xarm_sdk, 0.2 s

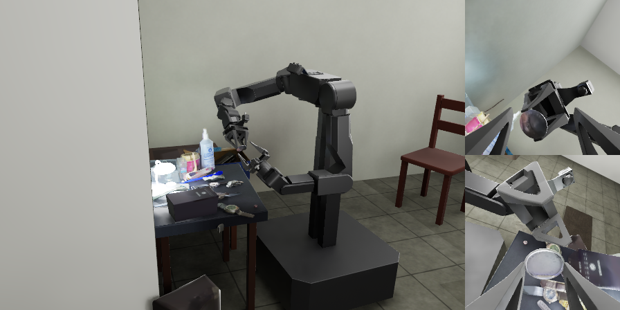R 368 38 244, 0 78 -62, 95 20 25, 43. L 367 100 250, 46 -68 57, -68 15 72, 69. Camera 986 1638 832, -32 -88 -34, -94 34 0
right.set_servo_cartesian([367.8, 38.3, 244.3, 157.9, -48.0, 118.7])
right.set_gripper_position(366)
left.set_servo_cartesian([367.4, 99.8, 250.3, 51.4, -23.3, 51.3])
left.set_gripper_position(586)

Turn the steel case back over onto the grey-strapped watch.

right.set_servo_cartesian([380.0, 24.3, 287.3, 150.0, -53.9, 124.9])
right.set_gripper_position(339)
left.set_servo_cartesian([372.5, 68.1, 264.3, 45.5, -18.1, 48.7])
left.set_gripper_position(592)
